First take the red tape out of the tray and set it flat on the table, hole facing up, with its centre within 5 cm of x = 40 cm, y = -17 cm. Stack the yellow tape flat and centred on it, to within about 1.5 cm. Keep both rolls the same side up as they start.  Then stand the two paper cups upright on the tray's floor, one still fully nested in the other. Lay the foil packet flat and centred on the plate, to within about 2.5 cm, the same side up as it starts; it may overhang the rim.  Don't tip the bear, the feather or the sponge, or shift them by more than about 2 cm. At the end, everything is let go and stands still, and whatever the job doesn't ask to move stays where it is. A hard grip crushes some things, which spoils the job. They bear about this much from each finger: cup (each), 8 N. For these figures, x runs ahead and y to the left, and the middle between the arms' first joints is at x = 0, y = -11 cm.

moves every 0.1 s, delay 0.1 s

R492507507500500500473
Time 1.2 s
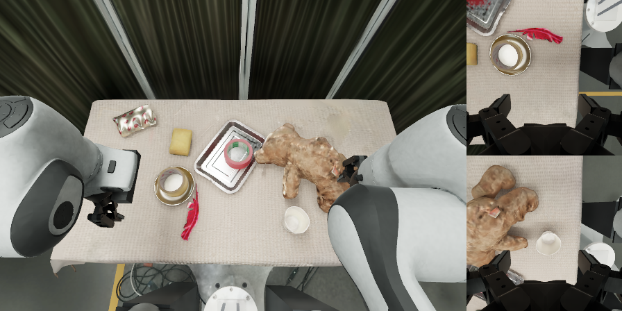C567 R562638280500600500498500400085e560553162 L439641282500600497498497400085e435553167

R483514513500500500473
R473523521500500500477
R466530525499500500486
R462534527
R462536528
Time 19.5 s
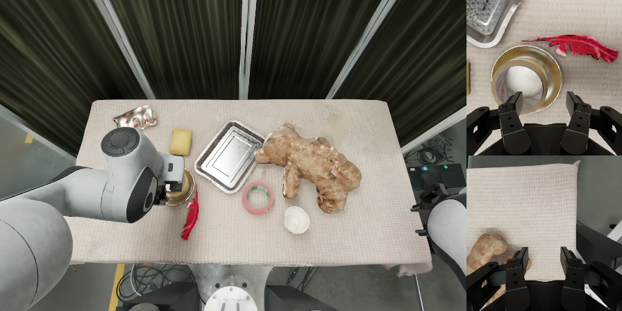C567 R612653272501600502497502400042e559550170 L449687300500600500500500400056e439546215

R499497497498497502500
R499498498
hold
hold
R498500501
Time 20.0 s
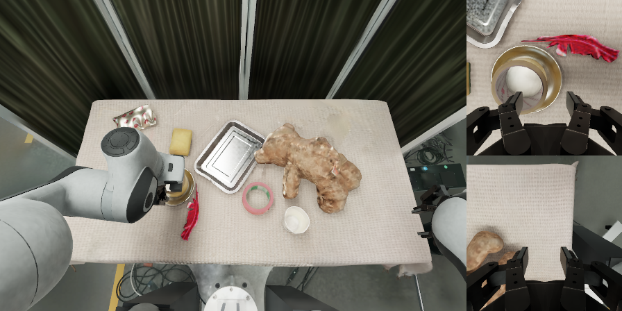C567 R612652270500600500500500400042e559550170 L449687300500600500499500400056e439546215

R498500501
R498500501
R498500501
R498500501
hold
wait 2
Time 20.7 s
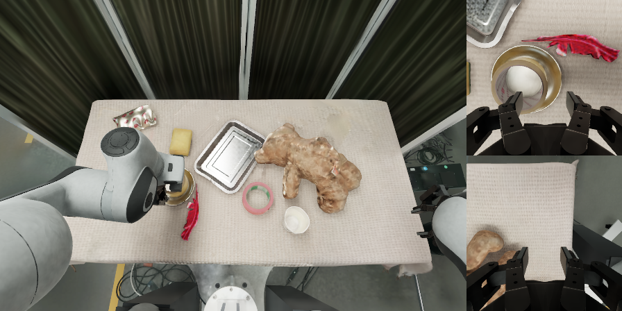C567 R611652270500600500500500400042e559550170 L449687300500600500500500400056e439546216

hold
L500512500
L500525500
L500537500
L500545502
L500544503
L500538505
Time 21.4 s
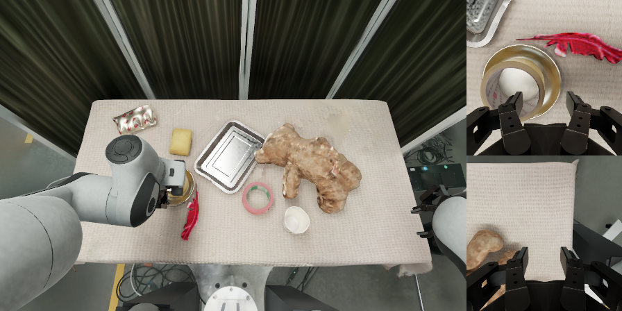C567 R611652271500600500500500400042e559550170 L449694298500600500500500400056e439547221

L500526506
L500516507
L500509509501500501460
L500505510502500501460
L500504509502500501460
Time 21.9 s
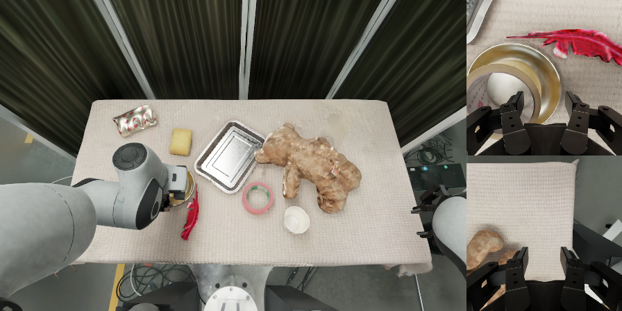C567 R611652271500600500500500400042e559550170 L449701298501600499500499400044e439549229

L501504509501500501460
L501505507500500501466
L501504505500499500475
L501504503500499500484
L501503500500499500490
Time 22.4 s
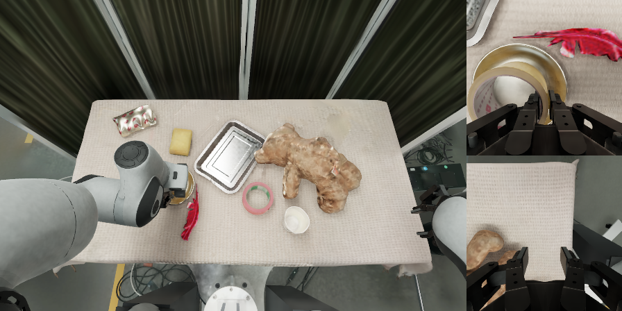C567 R611652271500600500500500400042e559550170 L449702300500600500499500400011e439550230

L501503499500499500490
L501503499500500500490
L501503499
L501503499
L501503499
L501503499
L501490499
L501477499
L511459497
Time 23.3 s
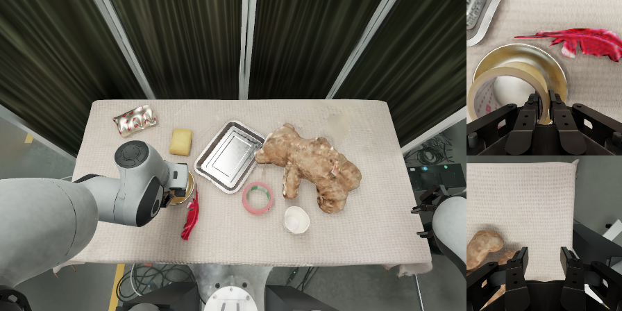C567 R611652271500600500500500400042e559550170 L449701300500600500499500400011e439550229

L521442494
L535443490
L547450486
L553462482
L554473479
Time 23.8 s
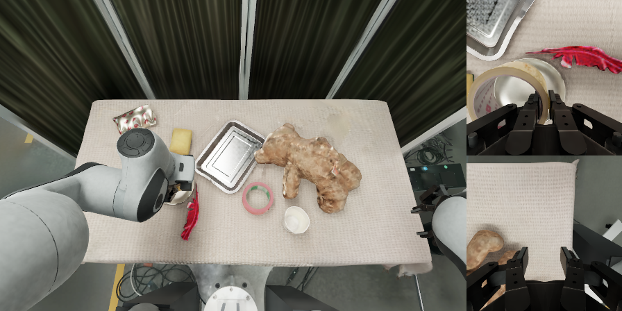C567 R611652271500600500500500400042e559550170 L457688301499600501499501400011e440547218

L553480479
L552482481
L552485482
L552486482
L553487482
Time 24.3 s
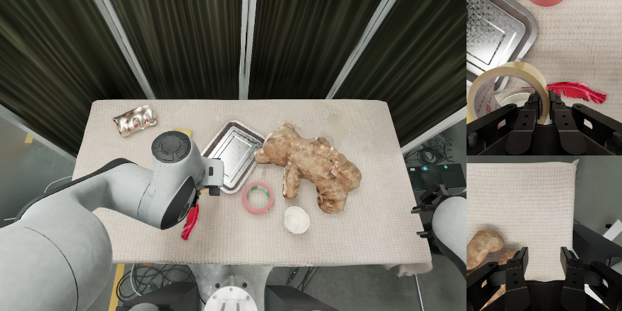C567 R611652271500600500500500400042e559550170 L475684297499600502498502400011e443546213

L553490482
L553492483497499499490
L553495483497499499490
L553496484497499500490
L553497484497499500490
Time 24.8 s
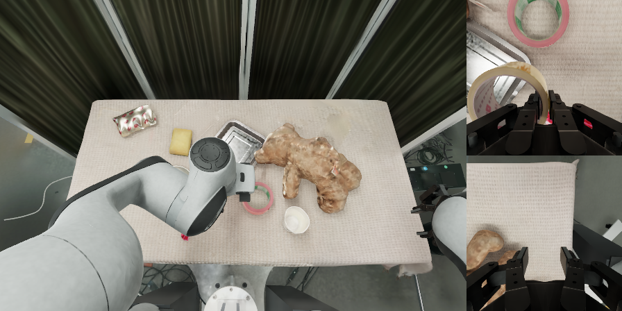C567 R611652271500600500500500400042e559550170 L495682293500600503499503400011e446547214

L553497485497499500490
L550500486497499501490
L544503488497500501490
L537504490497500502490
L530504491
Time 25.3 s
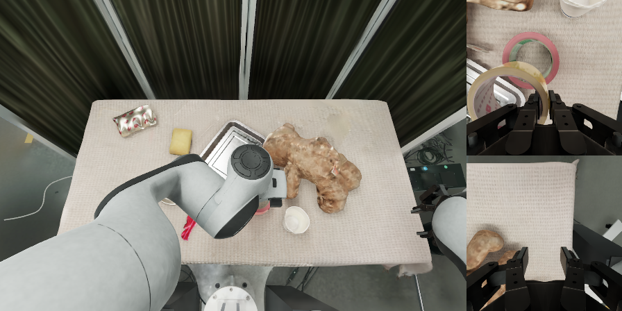C567 R611652271500600500500500400042e559550170 L513683290501600502500502400011e450548220

L524503492
L517504493
L512505493
L508505493
L507505493
